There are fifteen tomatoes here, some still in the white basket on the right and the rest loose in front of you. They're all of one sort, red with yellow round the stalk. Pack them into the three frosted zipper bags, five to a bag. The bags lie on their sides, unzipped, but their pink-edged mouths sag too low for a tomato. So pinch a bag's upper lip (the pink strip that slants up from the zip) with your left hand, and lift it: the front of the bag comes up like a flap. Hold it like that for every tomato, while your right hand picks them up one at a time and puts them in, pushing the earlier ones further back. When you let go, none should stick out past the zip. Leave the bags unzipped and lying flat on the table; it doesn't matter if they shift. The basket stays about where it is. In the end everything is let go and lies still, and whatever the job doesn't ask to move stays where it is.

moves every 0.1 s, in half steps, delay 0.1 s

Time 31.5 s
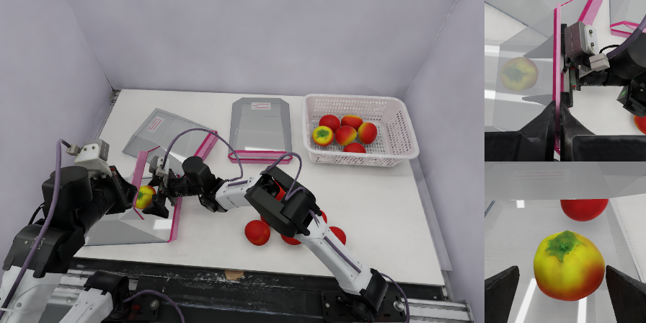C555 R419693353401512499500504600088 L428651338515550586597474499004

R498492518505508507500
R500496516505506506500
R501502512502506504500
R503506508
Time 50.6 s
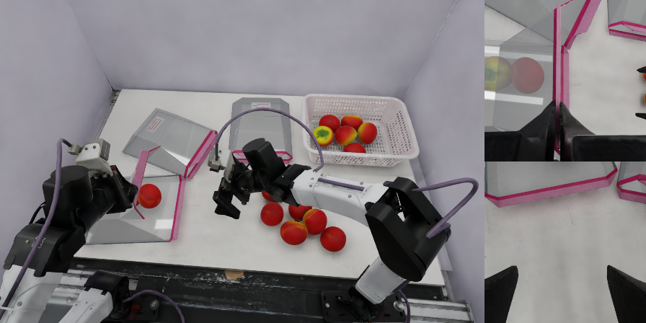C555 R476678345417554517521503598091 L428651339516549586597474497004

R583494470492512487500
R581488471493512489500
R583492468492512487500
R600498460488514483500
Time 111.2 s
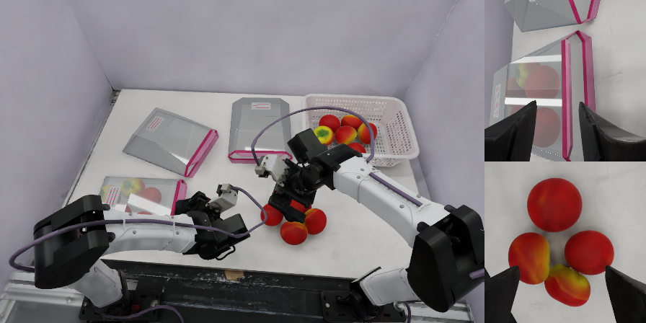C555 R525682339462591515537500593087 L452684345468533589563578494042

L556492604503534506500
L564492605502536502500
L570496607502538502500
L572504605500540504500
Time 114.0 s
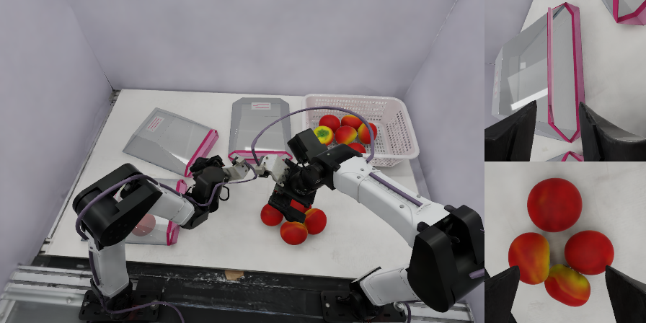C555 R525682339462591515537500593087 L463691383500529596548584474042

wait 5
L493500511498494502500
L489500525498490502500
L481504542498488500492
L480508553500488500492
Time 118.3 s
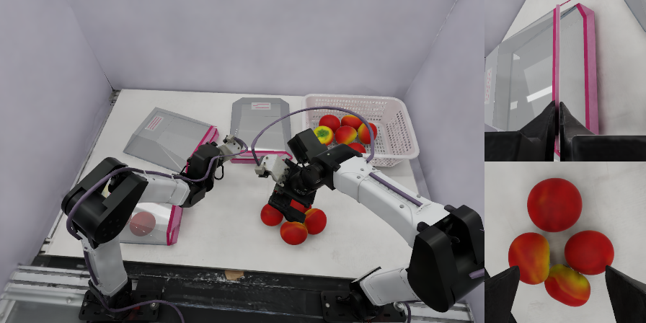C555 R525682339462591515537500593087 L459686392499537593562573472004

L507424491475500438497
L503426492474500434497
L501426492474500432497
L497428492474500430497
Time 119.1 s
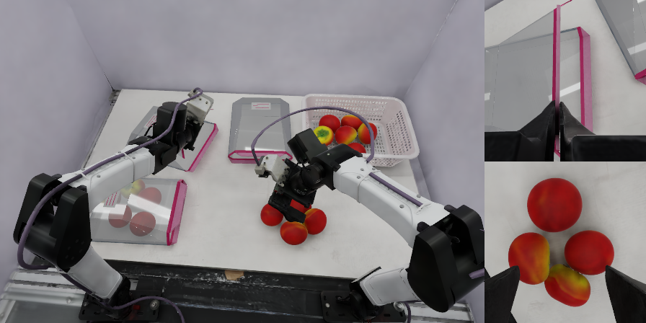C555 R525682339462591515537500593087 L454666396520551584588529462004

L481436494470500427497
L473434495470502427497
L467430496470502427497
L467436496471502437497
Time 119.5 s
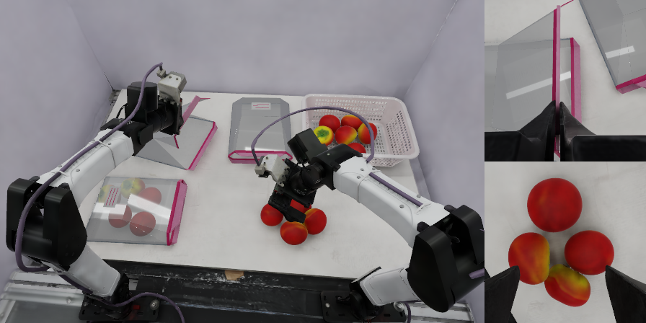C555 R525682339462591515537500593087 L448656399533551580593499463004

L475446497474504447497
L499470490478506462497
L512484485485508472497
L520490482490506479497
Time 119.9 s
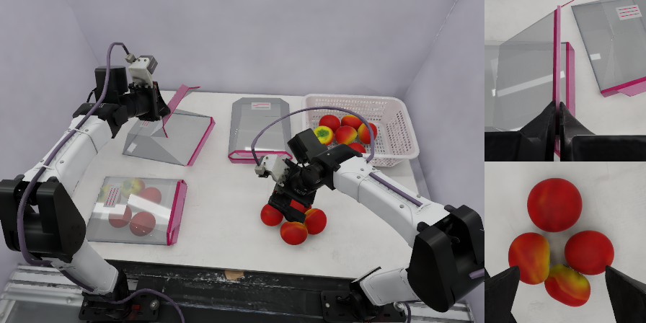C555 R525682339462591515537500593087 L441649401542550576591478465004

L518490484492504483497
L515488488494504487497
L513488490497504488497
L511488491497504490497
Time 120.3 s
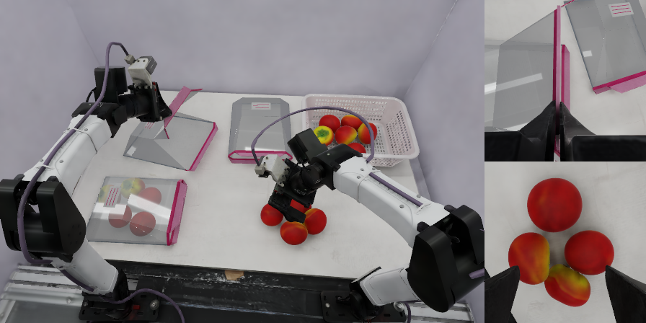C555 R525682339462591515537500593087 L442650400544551574590473465004

L509488493499502492497
L509488493499502494497
L511492493
L509492493
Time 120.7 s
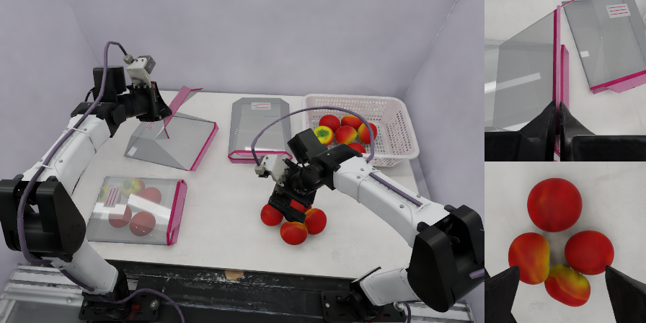C555 R525682339462591515537500593087 L442649400545550574589471465004

L507492495
L504492496
L504494496
L502494496
L500496496
L500496496
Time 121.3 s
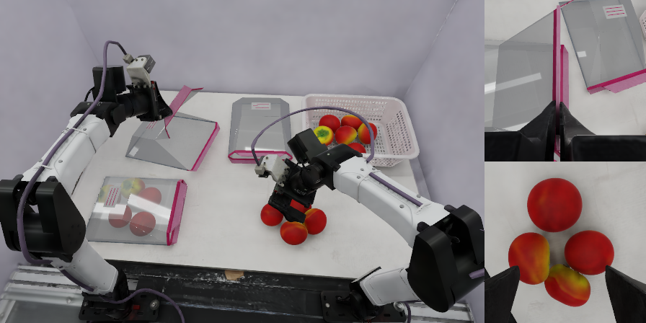C555 R525682339462591515537500593087 L442648400547550573588469465004

hold
hold
hold
L496502502
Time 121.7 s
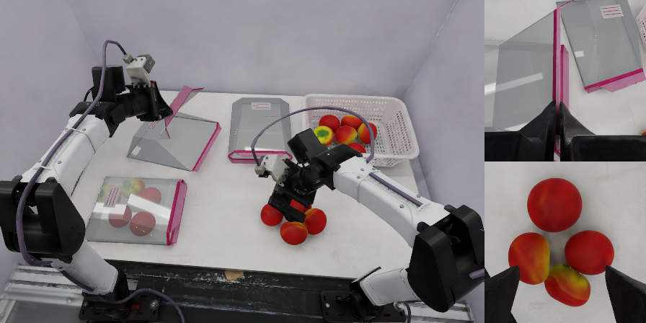C555 R525682339462591515537500593087 L443648399547549573588468465004

L496502502
L496502502
L496502502
L496502502
R488504499502500498500 L496502502
R478508499506498497500 L496502502
R472510499507498495500 L496502502
R478510500507500495500 L496502502
R482512502507502495500 L496502502
R486512504507504493500 L496502502
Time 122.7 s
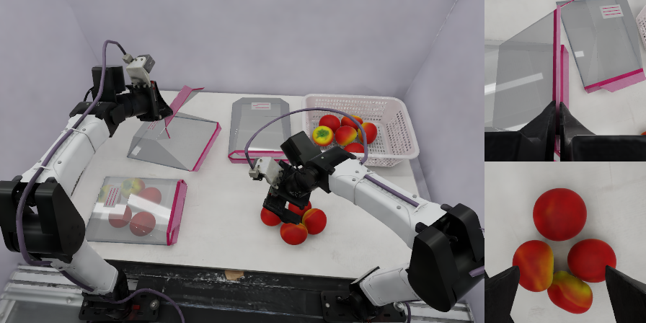C555 R522682338461591516535498594087 L443648399547549573588468465004

R484512504507504493500 L496502502
R482512504507502493500 L496502502
R484512504509504495500
R488510503507504495500 L496502502
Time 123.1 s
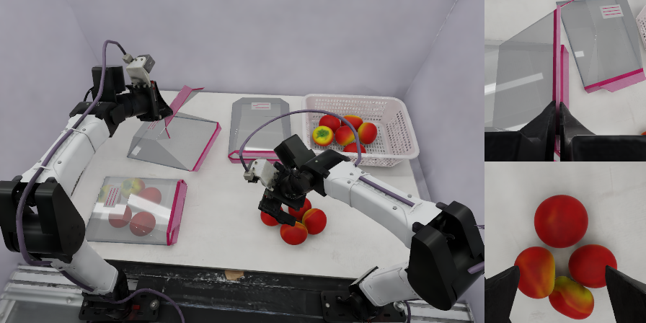C555 R519683338463591518535495594087 L443648399547549573588468465004

R492508503506504495500
R497504506506504497500
R499504506506504497500
R498504504
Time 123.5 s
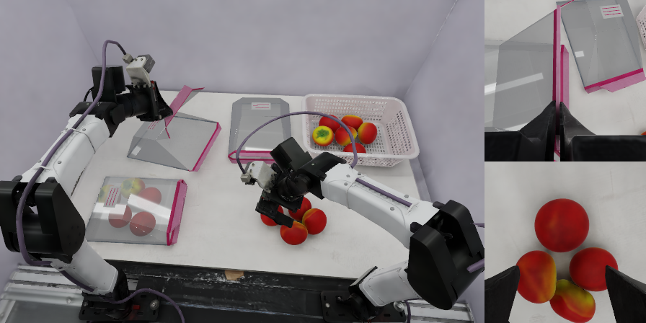C555 R518684338464591520535494593087 L443648399547549573588468465004

R498504502
hold
hold
hold
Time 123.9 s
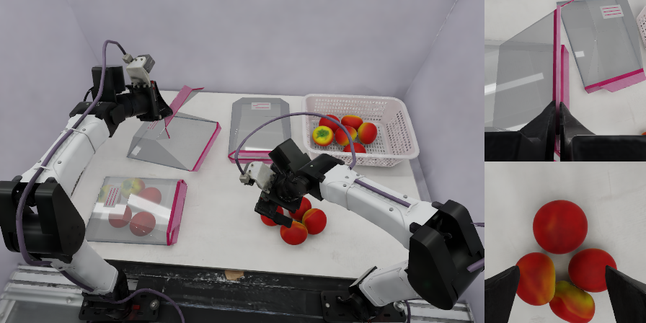C555 R518685338465591522536492593087 L443648399547549573588468465004

hold
hold
hold
R496510500
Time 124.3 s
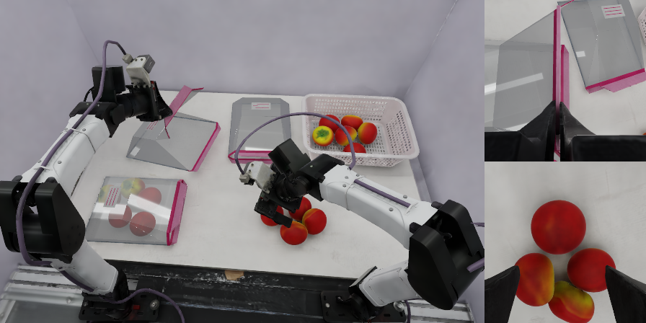C555 R518685339465591522536491593087 L443648399547550573588469465004

R492520503
R487542506
R481558510
R475568513
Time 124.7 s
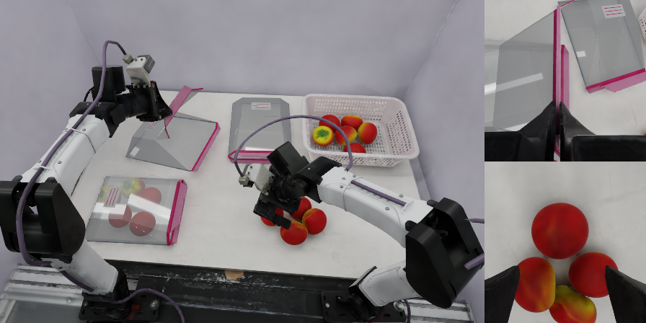C555 R517688339466591522536492593087 L442648399547550573588469465004

R472568517
R472552521
R476540521505500506500
R480528520505500506500
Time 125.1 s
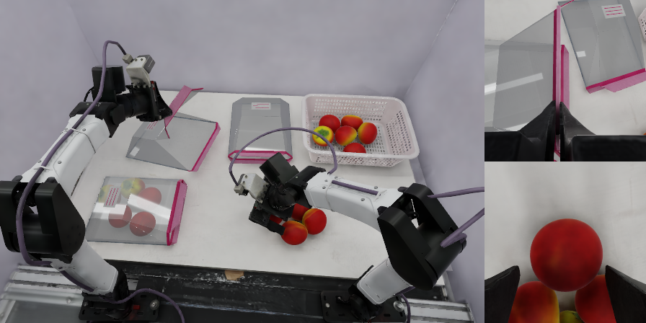C555 R515698339467592520535493593087 L442648399547550573588469465004

R484524516
R487518512
R491516507
R493510505500500500495
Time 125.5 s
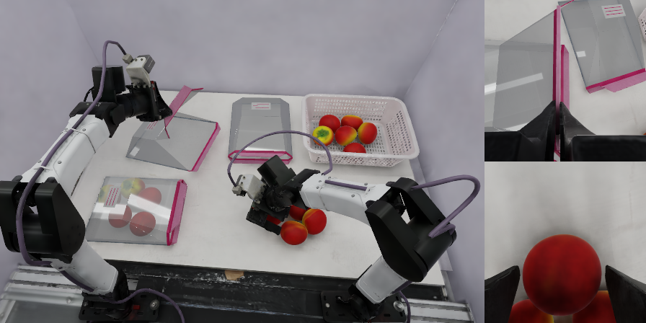C555 R513703341465591521536492593087 L442648399547550573588469465004

R494506503500500500495
R498504502500500500460
R498500502500500500460
R498500502500500500463
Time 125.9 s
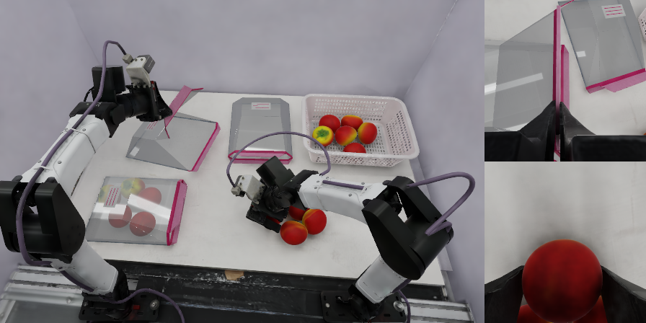C555 R512704341465591521536492593073 L442648399547550573588469465004

R498498502500500500467
R498474502500500500467
R498450502500500500468
R495406509501500506490
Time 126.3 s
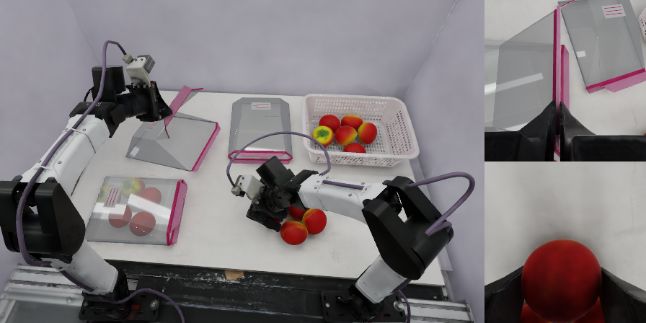C555 R512704341466591521536492593069 L442648399547550573588469465004

R490364515503500512490
R485352524508500519490
R484366522507500523490
R497418506500500516490
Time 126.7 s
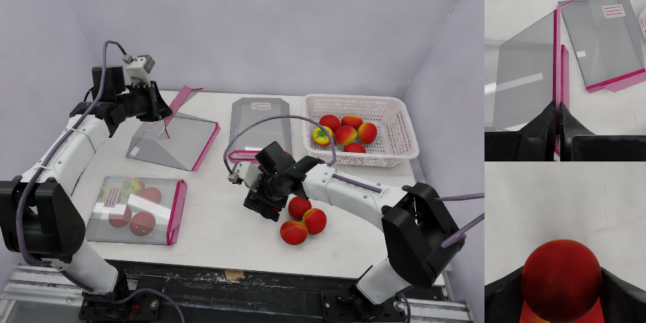C555 R510691344463590524536490593069 L442648399547550573588469465004

R504458498495498509490
R503476494495498507490
R502474498499498506490
R500474502501498506490
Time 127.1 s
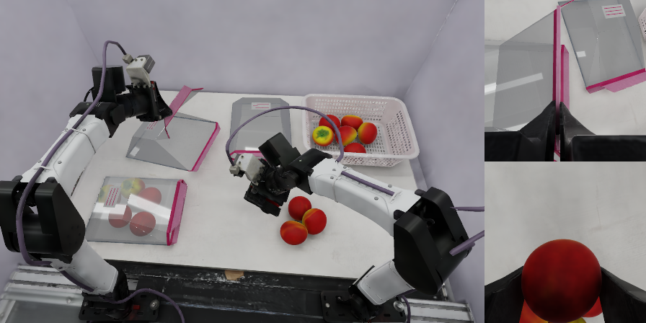C555 R509684344459588524536492593069 L442648399547550573588469465004

R500474504501498506490
R498474504503498506490
R495474507503498506490
R496482502502498504490
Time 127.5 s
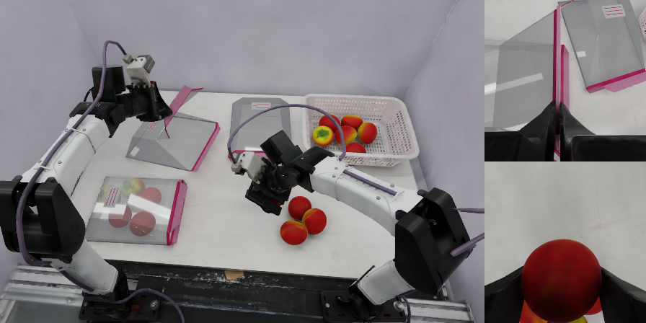C555 R510683344458588523537494593069 L442648399547550573588469465004

R498494500
hold
R502506500
R502504500
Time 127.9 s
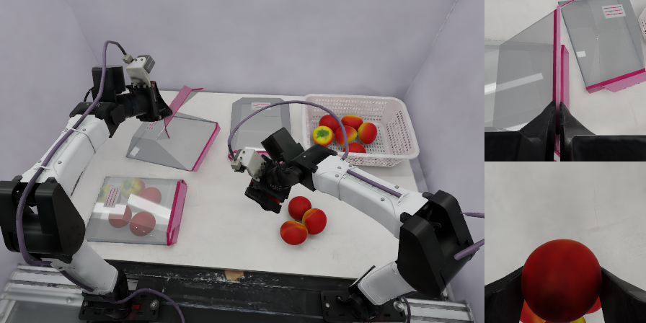C555 R509680345456587524536493593069 L442648399547550573588469465004

R500504500
R502504500
R500504500
R500504500
R500504500
R500504500
R500504500
R488504519503500506490
R474504539503500512490
R455504563506500519490
R439502583509500525490
R426496593512498531490
R438488573511498527490
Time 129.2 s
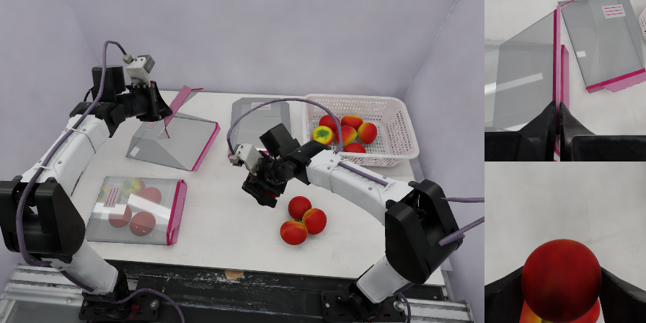C555 R506683351452585524538495593069 L442648399547550573588469465004

R434486572511498529490
R429484570512498531490
R421486581512498533490
R433488570509500529490
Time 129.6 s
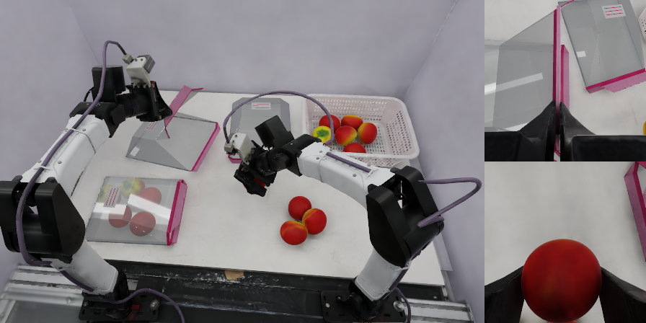C555 R498683360444579526537496593068 L442648399547550573588469465004

R431486570509502529490
R428484571510502531490
R417482582512502535490
R431484568510502531490
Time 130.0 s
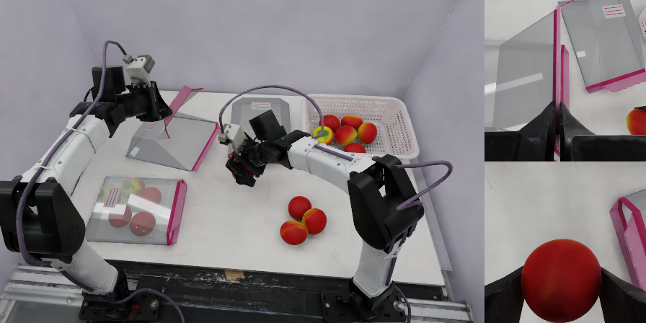C555 R490684369436572528537497593068 L442648399547550573588469465004

R435484570510500531490
R436480576510500531490
R428476591512500535490
R440480573512500531490
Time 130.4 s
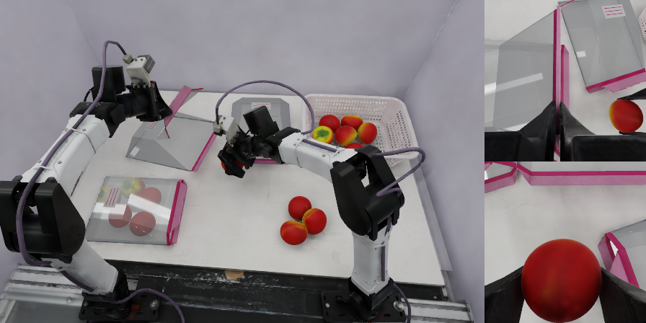C555 R482684379429564530538499593068 L442648399547550573588469465004

R439486567510500531490
R435484568510500533490
R425480583512500537490
R441480567511500529490
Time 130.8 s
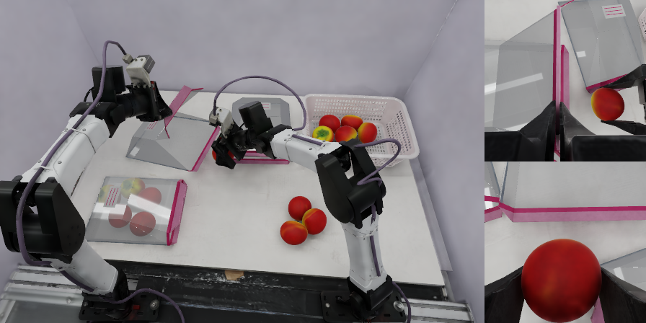C555 R475685386424556531538500592068 L442648399547550573588469465004

R438484557511500529490
R429484550514500531490
R420482553514500533490
R409490549514500535490
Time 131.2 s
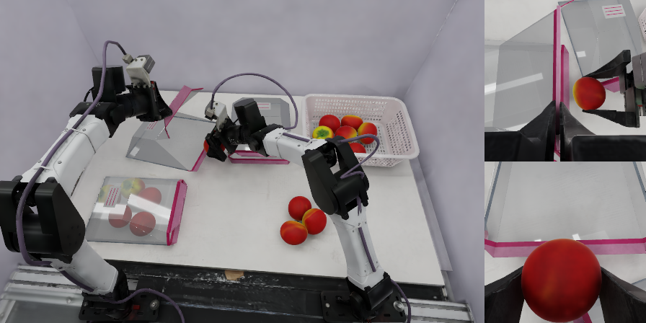C555 R468686395419547534539501592068 L442648399547550573588469465004

R402492541514498535490
R403486529516498532490
R402482523516496532490
R412482520513496529490
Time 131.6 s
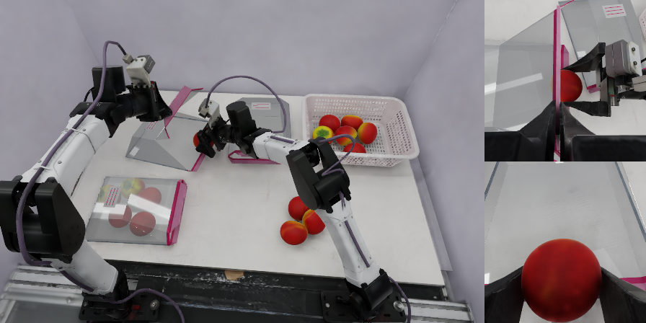C555 R458689404414536537540502591068 L442648399546550573588469465004

R420480525513498529490
R432482522513500525490
R441482515511500523490
R449480510510500519490
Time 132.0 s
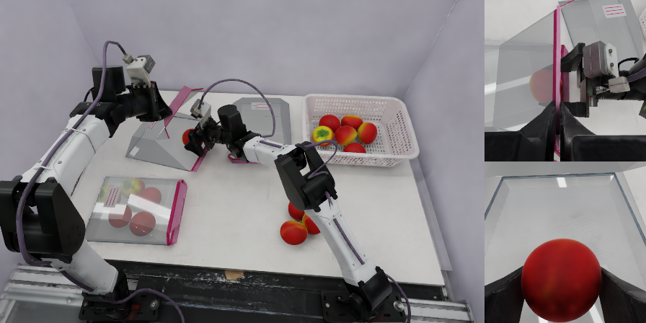C555 R447691407411525537539502592068 L442648399546550573588469465004

R455480509510500517490
R459480509508500515490
R463482508508502515490
R468484506508502513490
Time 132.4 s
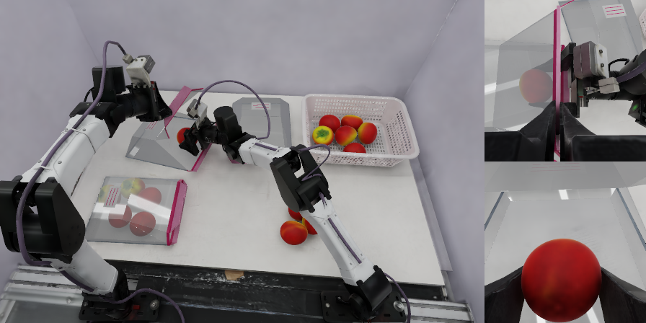C555 R443691409410521537539502592068 L442648399546550573588469465004

R470486501507502511490
R472486501507500509490
R476482501507500509490
R480482498505502509490
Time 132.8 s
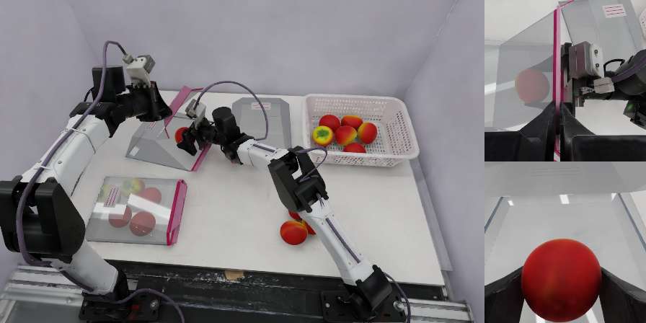C555 R441691410409519537538502592068 L442648399546550573588469465004

R484484498505502507520
R485486496505502507520
R485486496505502507519
R485488496505502507500
